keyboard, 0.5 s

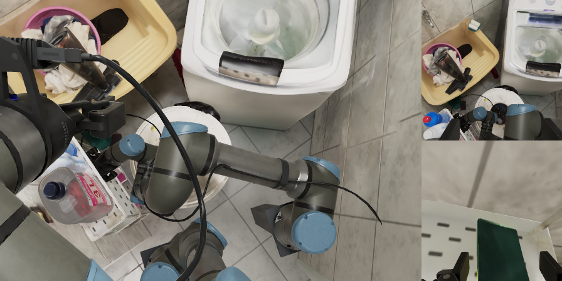R -477 1349 101, -71 66 -24, -57 -33 76, 77. L -178 440 125, 1 87 49, 100 0 -4, 87. Camera 1970, 0 99 16, 100 0 0

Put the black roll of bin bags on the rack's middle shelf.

R> d3 r12 s12 k1 e1 j2 z10
